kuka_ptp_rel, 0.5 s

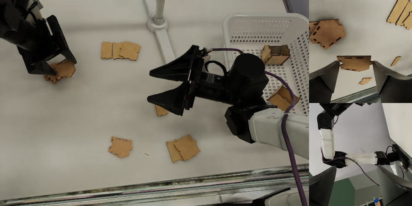R joints 18 91 30 51 -54 101, 273 -48 186, 29 95 -10, -35 0 -94, 74. L joints -9 111 82 -45 17 -34, 381 181 76, 22 -33 -92, 35 -85 39, 60. Camera 21 5 719, 37 -9 -93, -2 -100 9

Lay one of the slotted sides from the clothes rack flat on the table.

R: GRIP(74.2)
L: PTP_REL {A1 -0.57, A2 -10.72, A3 -15.01, A4 17.92, A5 13.12, A6 3.45}
L: GRIP(48.7)
